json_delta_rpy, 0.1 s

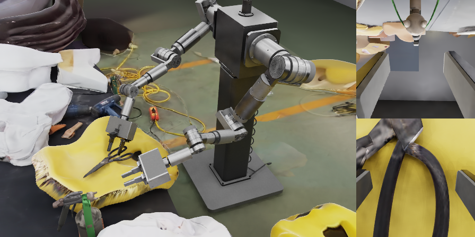R 690 84 475, 47 43 -77, 52 -84 -16, 62. L 706 447 619, 96 -4 -26, 4 100 -1, 39. Camera 872 1474 1597, -28 -78 -56, -94 34 0

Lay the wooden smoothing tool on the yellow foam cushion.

{"right": {"position": {"x": 0.7, "y": -0.9, "z": 7.7}, "rotation": {"roll": 0.1, "pitch": 0.0, "yaw": -0.1}}, "left": {"grip": 0.47}}
